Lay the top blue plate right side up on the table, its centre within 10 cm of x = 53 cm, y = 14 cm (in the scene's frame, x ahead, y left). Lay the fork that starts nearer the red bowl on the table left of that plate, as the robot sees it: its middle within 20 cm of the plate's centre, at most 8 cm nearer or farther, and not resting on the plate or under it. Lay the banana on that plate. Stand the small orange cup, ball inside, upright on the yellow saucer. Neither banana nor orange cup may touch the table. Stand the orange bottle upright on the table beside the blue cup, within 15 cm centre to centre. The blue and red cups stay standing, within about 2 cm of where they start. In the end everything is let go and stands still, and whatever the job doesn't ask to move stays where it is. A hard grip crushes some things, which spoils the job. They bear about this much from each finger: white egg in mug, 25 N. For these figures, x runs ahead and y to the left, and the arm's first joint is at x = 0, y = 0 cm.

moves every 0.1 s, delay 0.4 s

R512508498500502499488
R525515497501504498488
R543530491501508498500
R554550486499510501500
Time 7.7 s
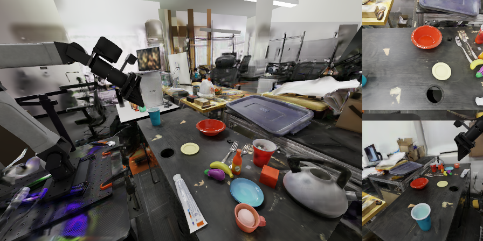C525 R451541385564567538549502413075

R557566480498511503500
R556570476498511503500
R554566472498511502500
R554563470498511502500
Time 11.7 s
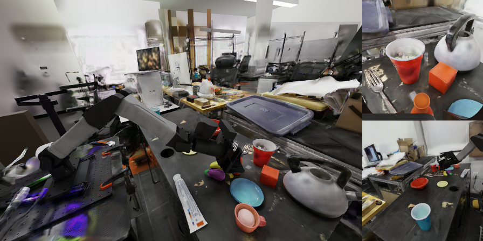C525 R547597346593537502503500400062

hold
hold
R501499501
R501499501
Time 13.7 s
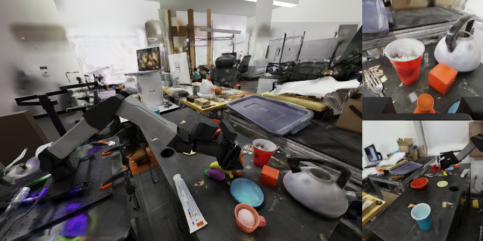C525 R547597346593537503503500400030

R499502500
R499502500
R499502500
R499502500
R499502500
R499502500
R499502500
R499502500
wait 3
R501484500500500497500
R503467500500500494500
R505451502500500492500
R506435503500500490500
R505419516500496489500
R503405529500493488500
R497405552501487489500
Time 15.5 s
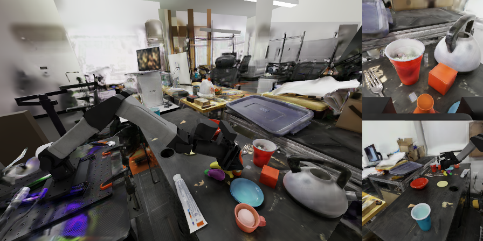C525 R547598346593536503503500400030

R491412573501481491500
R481432590500476494500
R474450595500474495500
R468463591500473496500
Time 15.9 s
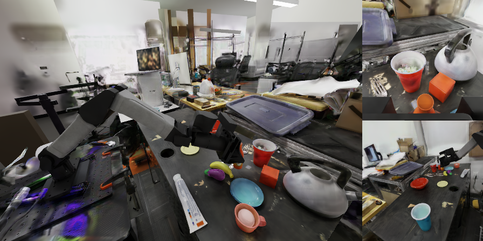C525 R547584349594532506506500400030

R466470586500474497500
R466470583500474497500
R465468584500474497500
R461463585500474496500
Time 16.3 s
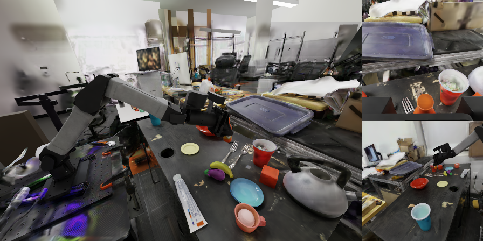C525 R541575377590531530531500405030

R459459584501474495500
R454456581501474494500
R451454578502473493500
R447455573502473494500
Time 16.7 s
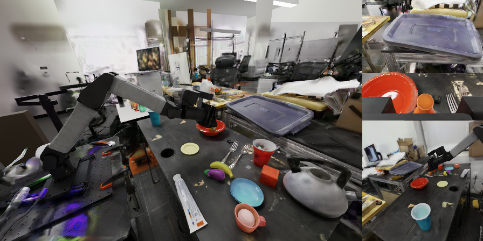C525 R530578402578536552555501416030

R442458570502473495500
R439467569501473496500
R437474568501473497500
R436478567501473497500
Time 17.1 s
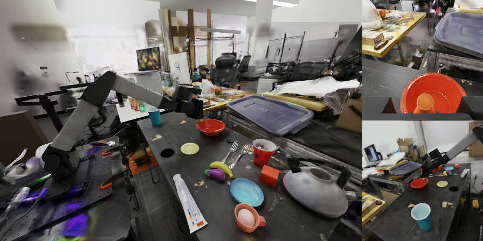C525 R515577427560537571576501435030

R436478566502473497500
R438489560502475496500
R441500556503476496500
R452514545502480496500
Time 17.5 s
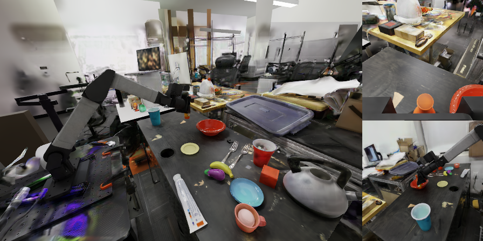C525 R495577448538539584591502458030

R460531534501484498500
R475545519499490500500
R484550508498494501500
R492542502498497501500
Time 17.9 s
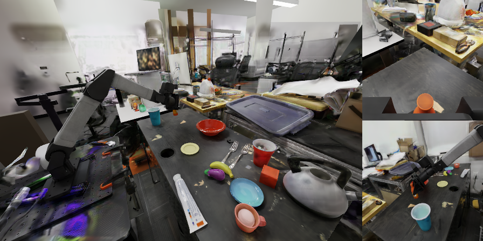C525 R476578465516537592598500482030

R495530502
R497515504
R498505505502499499500
R498501504
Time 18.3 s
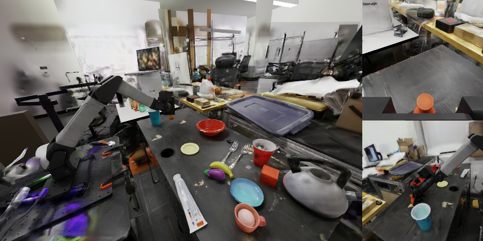C525 R470593469508538592600500491030

R496501503
R496503502
R496502503
R497501503
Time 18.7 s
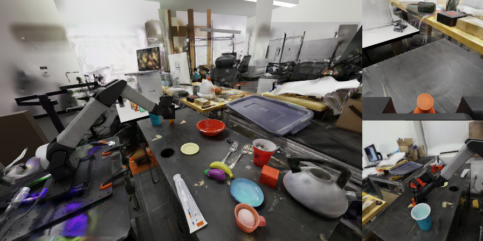C525 R470596470509537593600499491030

R497501503
R498500502
R499499502
hold
hold
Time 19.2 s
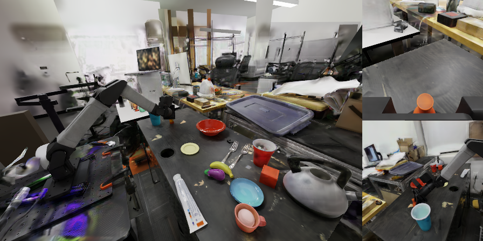C525 R470597470508537593600499491030

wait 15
R501499501500500499529
R501499501500500499529
R500499500500500500519
hold
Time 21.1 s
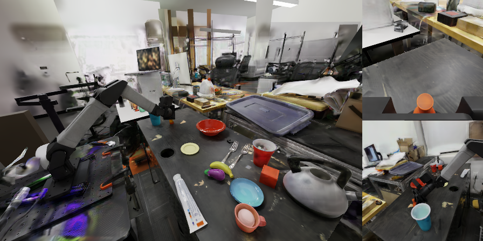C525 R470597470508537593600500491030

hold
hold
hold
hold
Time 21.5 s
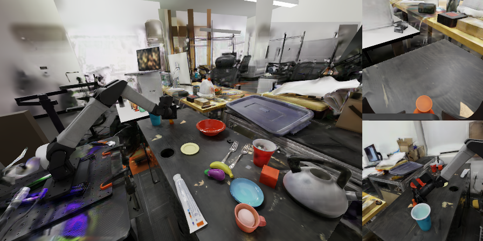C525 R470597470508537593600500491058

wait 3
R499493488500500499516
R499486477500500499516
R498472468502500497507
R503451465506500493500
R518426466510503487500
R527414468512506484500
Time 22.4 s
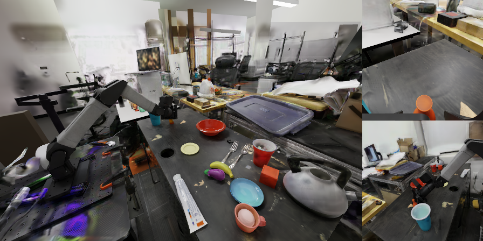C525 R468599468507538592600501492075

R539433458507513488500
R547460445502519495500
R554483434497524500500
R557494427495527503500
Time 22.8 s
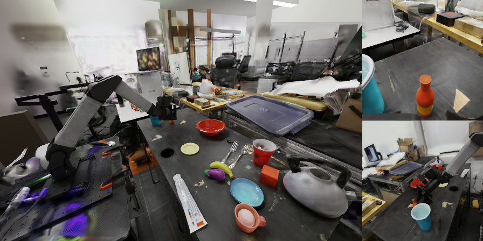C525 R471587459512533594599496489074

R555492425495529504500
R552485426497529502500
R549481425497529502500
R547478424498529501500
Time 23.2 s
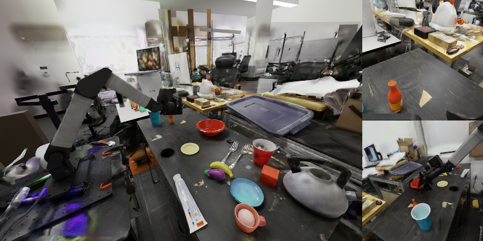C525 R487581442530533590595494470074

R544476421498529501500
R543474419498529501500
R540470418498529500500
R539465417499529498500
